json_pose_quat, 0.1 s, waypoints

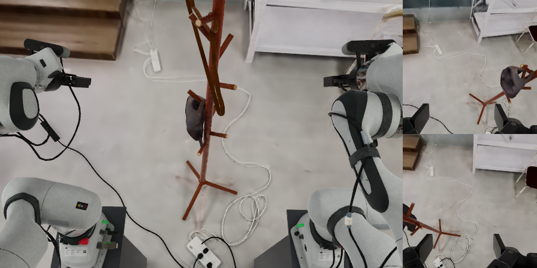R 351 -390 1500, 51 2 -86, 6 -100 1, 85. L 387 399 1433, 53 -29 -80, -31 -94 13, 89. Camera -234 25 2353, 43 -1 -90, 2 -100 2
{"right": {"position": [0.351, -0.390, 1.500], "rotation": [0.001, -0.963, -0.030, -0.266], "gripper": 0.085}, "left": {"position": [0.387, 0.399, 1.433], "rotation": [0.112, 0.940, -0.129, 0.295], "gripper": 0.089}}

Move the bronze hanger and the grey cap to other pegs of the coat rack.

{"right": {"position": [0.342, -0.341, 1.508], "rotation": [0.014, -0.961, -0.028, -0.275]}, "left": {"position": [0.413, 0.367, 1.401], "rotation": [0.174, 0.911, -0.203, 0.315]}}
